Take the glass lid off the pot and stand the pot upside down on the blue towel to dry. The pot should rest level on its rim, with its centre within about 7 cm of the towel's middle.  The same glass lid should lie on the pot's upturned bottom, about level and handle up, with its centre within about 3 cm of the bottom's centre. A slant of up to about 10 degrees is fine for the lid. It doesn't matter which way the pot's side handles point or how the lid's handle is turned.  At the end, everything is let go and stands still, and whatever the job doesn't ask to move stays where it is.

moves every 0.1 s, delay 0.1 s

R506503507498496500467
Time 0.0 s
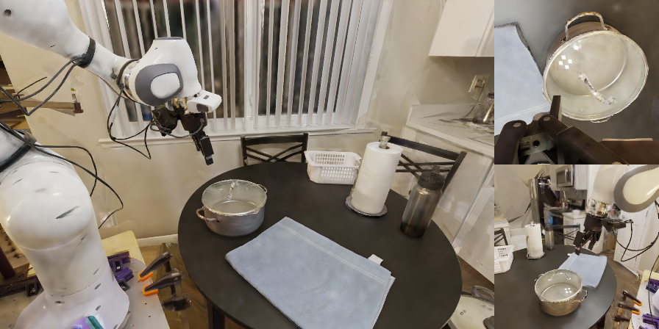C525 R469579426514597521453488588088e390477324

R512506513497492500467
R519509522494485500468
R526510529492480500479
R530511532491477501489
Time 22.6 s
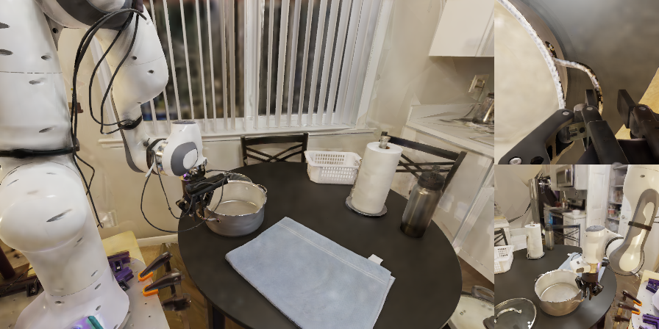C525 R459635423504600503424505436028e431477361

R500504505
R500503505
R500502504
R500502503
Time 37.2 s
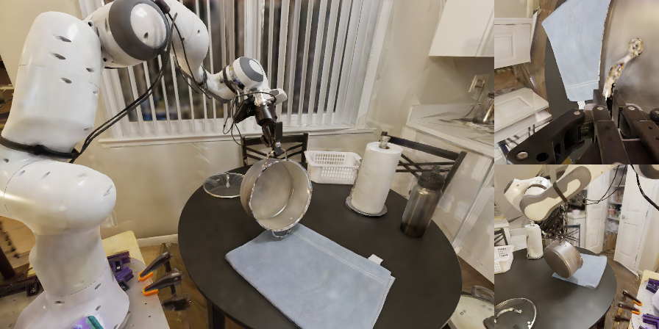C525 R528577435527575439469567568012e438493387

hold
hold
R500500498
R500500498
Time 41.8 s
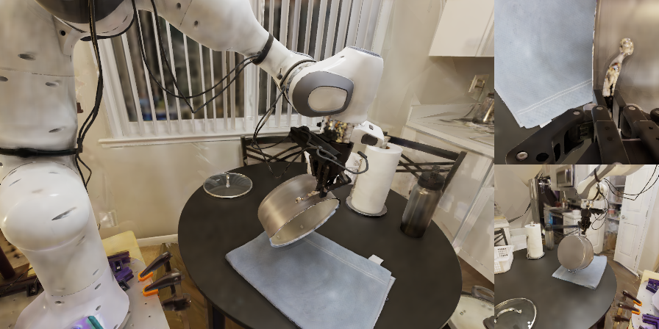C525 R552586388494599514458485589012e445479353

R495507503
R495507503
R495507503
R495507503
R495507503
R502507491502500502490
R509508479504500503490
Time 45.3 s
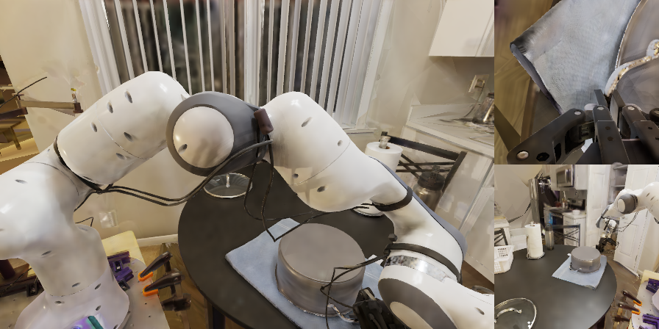C525 R570650344476581554472441576011e492526337

R505494500505494498490
R505494500505494498490
R504494500505494498490
R504495500505494498490
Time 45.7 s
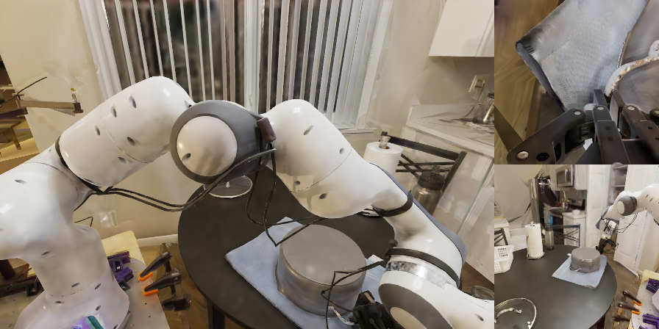C525 R570653344476581554472441576011e493528336

R504495500505494498490
R504495500504494498490
R504495500504494498490
R504495500504494498490
R504495500504494498490
R504495500504494498490
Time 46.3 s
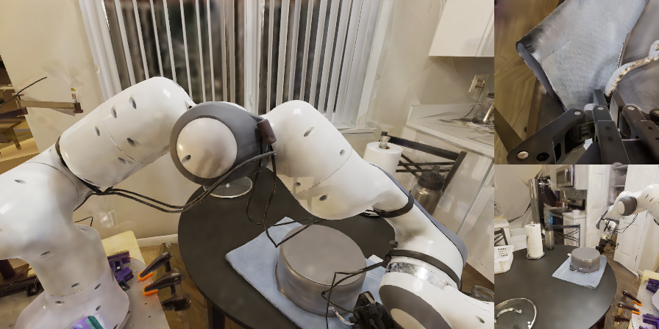C525 R570653344476580554472441575011e493529336

R504495499504494498490
R502495499503496499490
R501496498
R500496498
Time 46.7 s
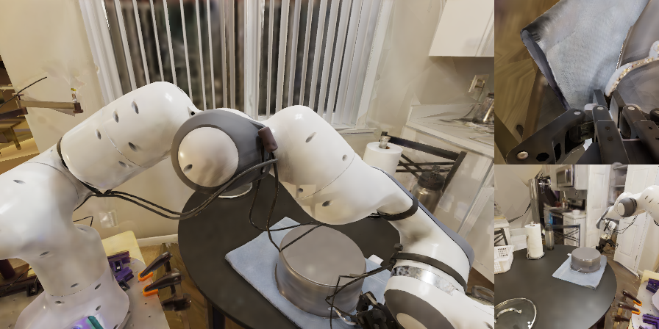C525 R572652345475579556468439572011e493531335

R499496499
R498496499
R498496499
R498496499
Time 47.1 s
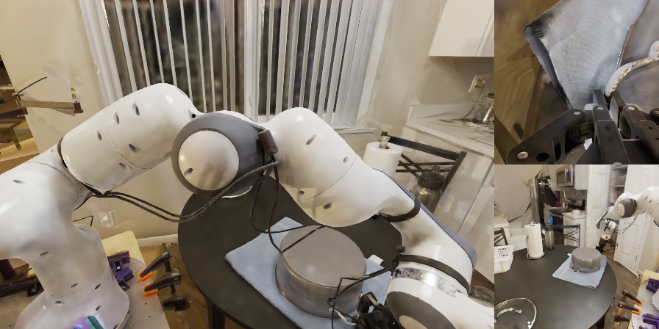C525 R572652344475579556467438571011e494532334

R498496499
R498496499
R498497500
R498497500
R498497500
R498497500
R498497500
R498497501
R498497501
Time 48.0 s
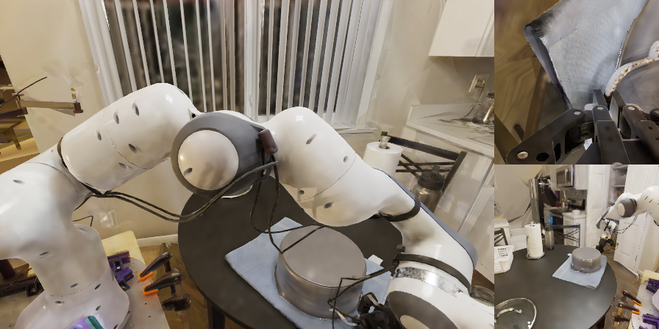C525 R572652344474579556466439571011e494531334

R498498501
R498498502
R498498502
R498498502500501501519
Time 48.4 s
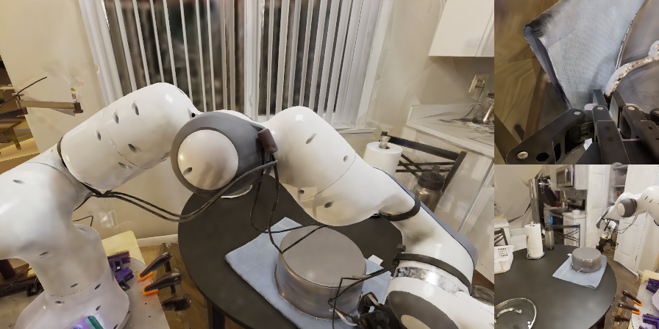C525 R572652344474579556466439571011e493531334

R498499502500501500519
R499500502500500500519
R500502501499500500510
R501508500
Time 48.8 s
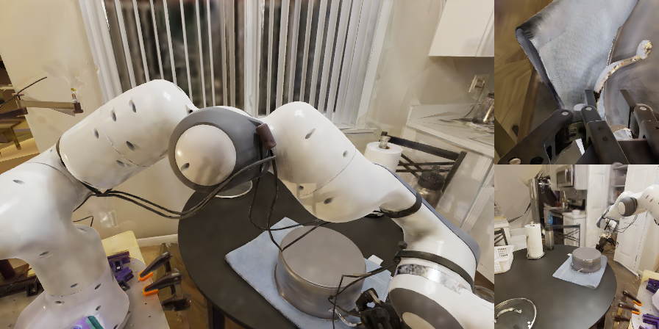C525 R571649344473578556467438571030e493530334

R500510500
R501510500
R501510500
R503509500
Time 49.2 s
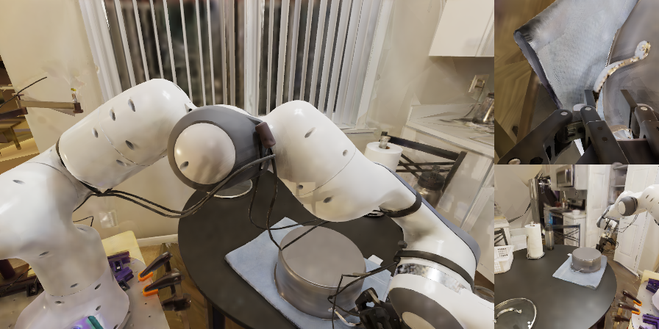C525 R571649344473578556467437571030e493529334

R504508500
R505506500
R505504499
R507498492
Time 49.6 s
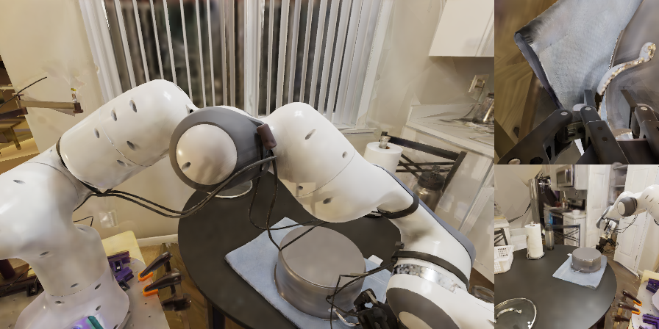C525 R570651345473579556467438572030e493530335

R510493486
R511477482497500498500
R512462478493500496500
R509442480493498494500
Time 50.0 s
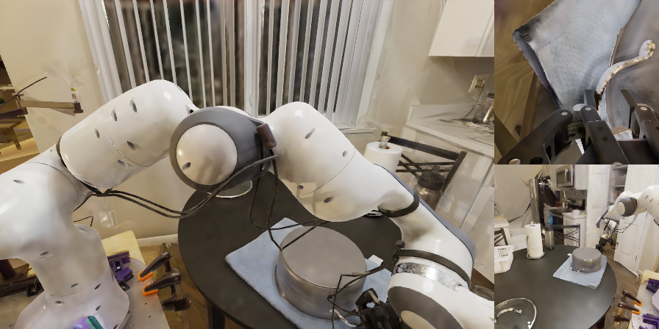C525 R572650343474580554467440573030e493529335

R504426486494496493500
R495418499496493493500
R485417509497491494500
R474435522498490495500
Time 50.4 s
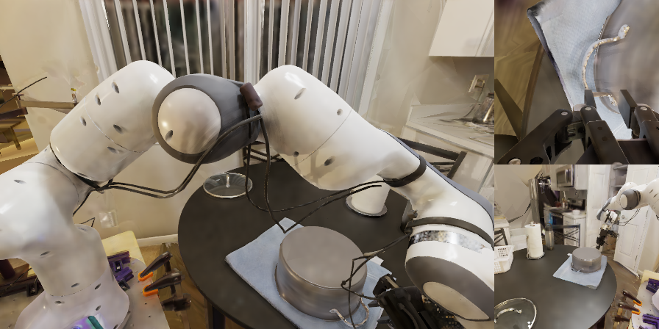C525 R578632339479585548459448575030e489519336

R465454532499490495500
R461470536499490496500
R460485537499490495500
R461491538498490494500
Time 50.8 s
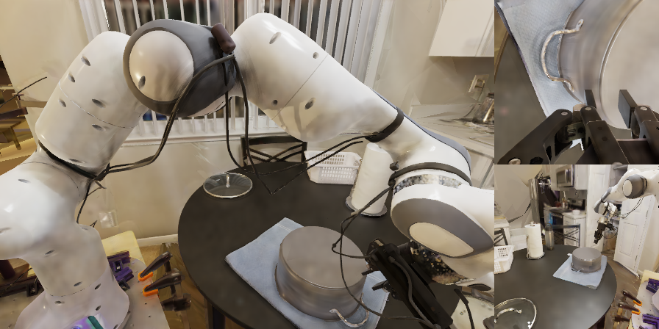C525 R573618349479587544451452572030e481506341

R461494538499489493500
R462494539499489492500
R462492539499488492500
R463491538499488492500
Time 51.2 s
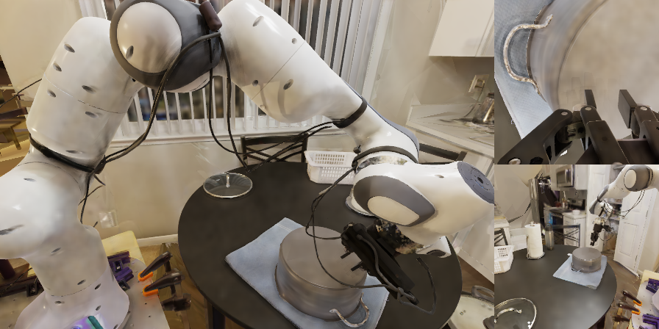C525 R566619362481590540442457569030e475499347

R463491537498488492525
R464491537498488492525
R464491537498487493523
R464491536498487493514
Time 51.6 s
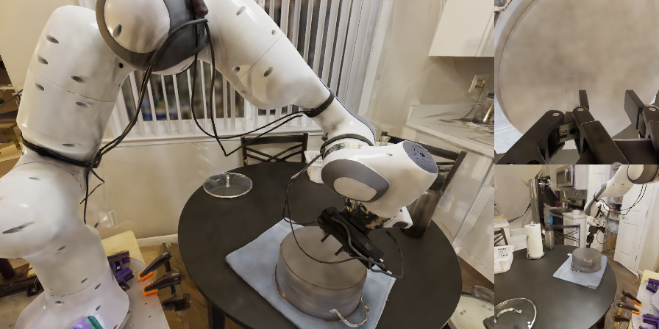C525 R558618375483592535432463564046e468493351

R465492536498487493500
R466492535498487493500
R467493535498487493500
R468493534498487493500
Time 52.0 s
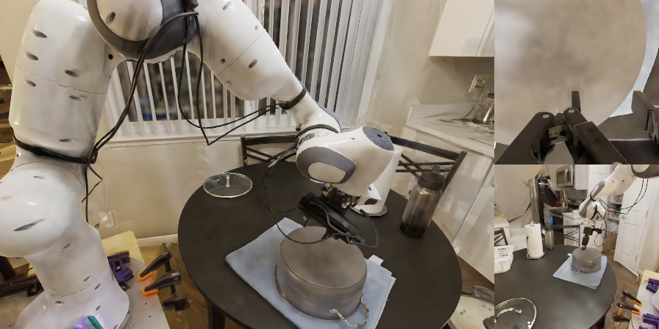C525 R550618389485594531423469556055e462489355

R468493534497487493500
R468493534497487494500
R469492534497487494500
R470492534497488494500
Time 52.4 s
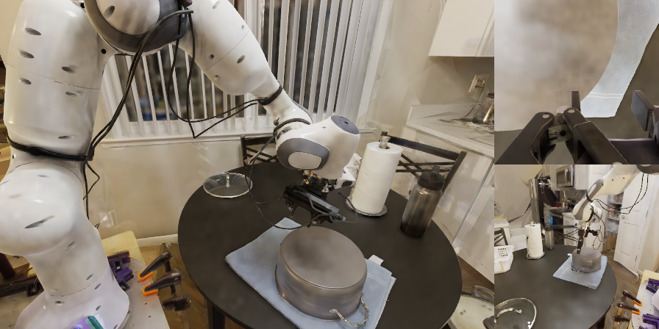C525 R543618402487596526415476546055e457487358

R470493534496489494500
R470493534496489495500
R470494534496489495500
R472494534496489496500
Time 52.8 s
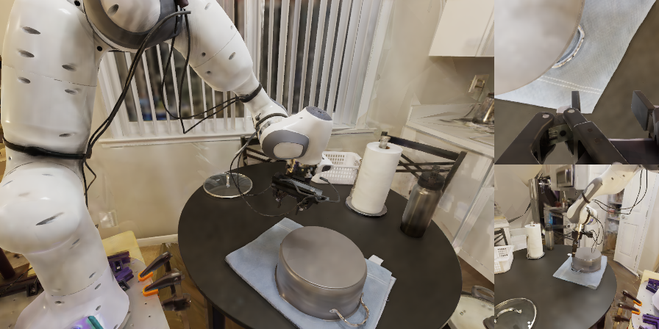C525 R535618415490597521408483536055e453486362

R473494533496490496500
R473494533496490496500
R474494533496490496500
R475494534496490496500
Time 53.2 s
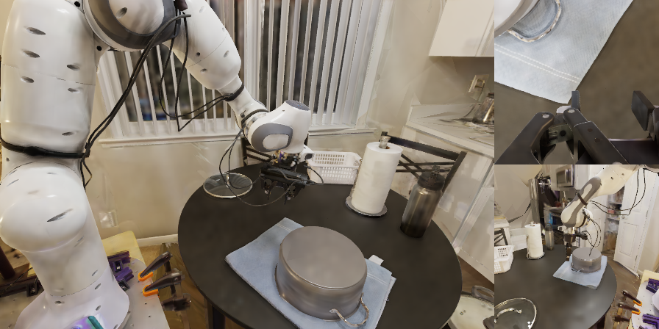C525 R527618428492598516404488526055e450486365

R476494534496490496500
R478494535496490496500
R480495537496490497500
R481496537496491497500
